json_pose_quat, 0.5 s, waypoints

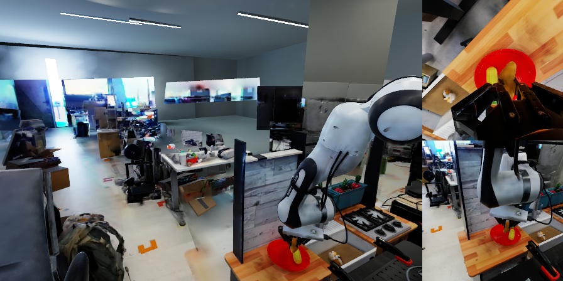R 546 98 210, 12 -9 -99, 64 77 1, 21. Camera 12 705 841, 89 -38 -23, -39 -92 0
{"arm": {"position": [0.546, 0.098, 0.210], "rotation": [0.072, 0.338, 0.938, -0.021], "gripper": 0.021}}

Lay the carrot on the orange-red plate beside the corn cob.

{"arm": {"position": [0.581, 0.115, 0.192], "rotation": [0.100, 0.325, 0.940, -0.037], "gripper": 0.000}}
